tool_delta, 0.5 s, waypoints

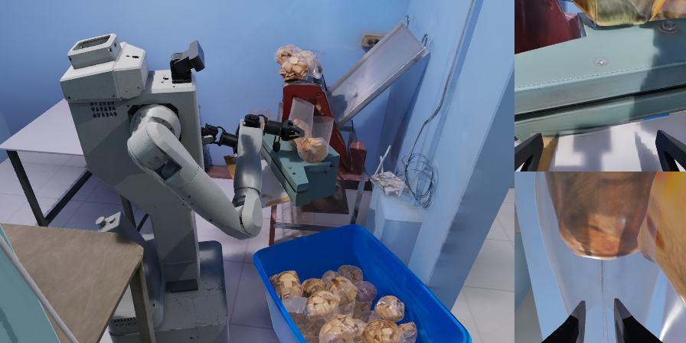R 181 751 1375, 98 16 -10, 11 -5 99, 23. L -15 881 1483, 92 38 12, 12 2 -99, 89. Camera 952, 0 56 83, 100 0 0

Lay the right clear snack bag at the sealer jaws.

R492501499500500500481
